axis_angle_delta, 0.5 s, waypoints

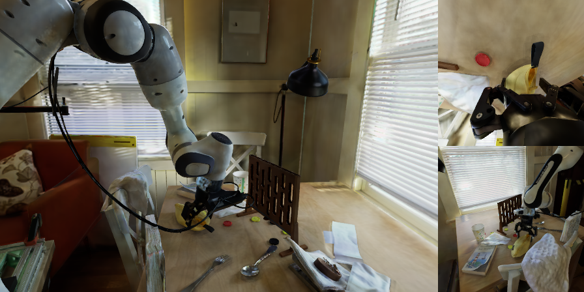R 533 274 24, -11 33 -94, -96 -29 1, 88. Camera 268 -519 494, 39 89 -23, 92 -39 1

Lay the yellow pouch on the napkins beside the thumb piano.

position: 0.0 0.2 -1.0; rotation: -0.40 -0.46 0.80 0.4; gripper: 8.7
